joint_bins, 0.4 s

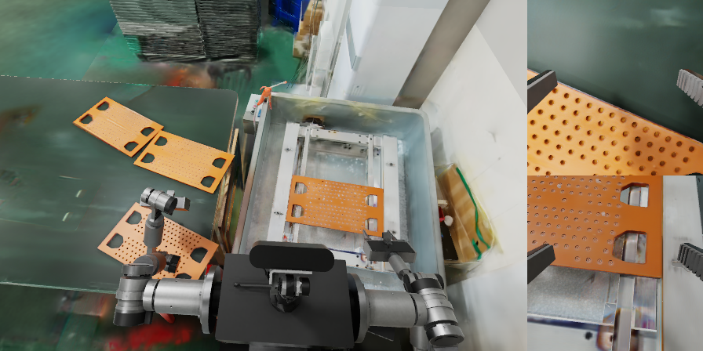R joints 73 -70 -71 -137 25 72 1, 332 -403 79, 76 -2 -65, 0 -100 3, 92. L joints -109 -81 102 -136 -11 133 -19, 390 432 99, 32 2 -95, 0 -100 -2, 92. Camera -111 50 1177, 53 2 -85, 5 -100 1

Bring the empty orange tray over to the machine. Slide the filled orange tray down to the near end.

213 103 94 165 88 185 125 255 148 158 48 121 73 118 180 215
